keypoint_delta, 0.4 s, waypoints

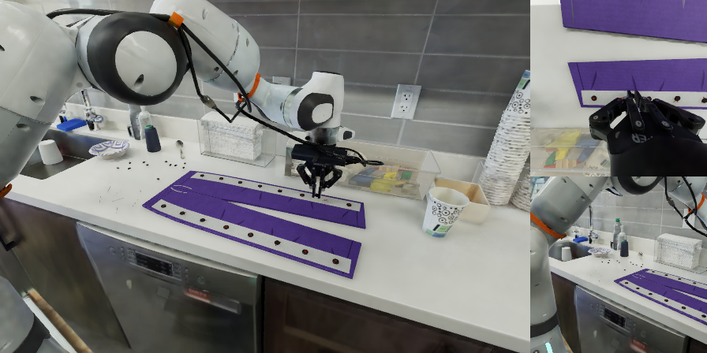R 163 440 692, 2 100 -2, -93 3 36, 13. Camera 481, 1 49 87, 100 -1 0

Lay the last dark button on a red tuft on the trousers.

R523503508483501511507499501
